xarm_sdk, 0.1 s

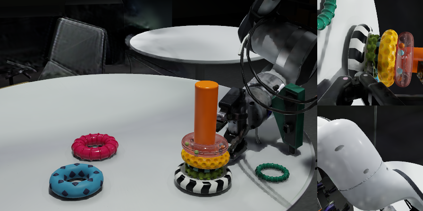R 444 -275 67, 37 91 -19, 8 17 98, 57. Camera 323 539 456, 26 -90 -36, -96 -27 0
arm.set_servo_cartesian([444.0, -275.1, 67.1, 101.0, -0.5, 158.0])
arm.set_gripper_position(580)

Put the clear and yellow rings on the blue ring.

arm.set_servo_cartesian([444.1, -272.7, 67.4, 101.7, -0.2, 157.6])
arm.set_gripper_position(577)
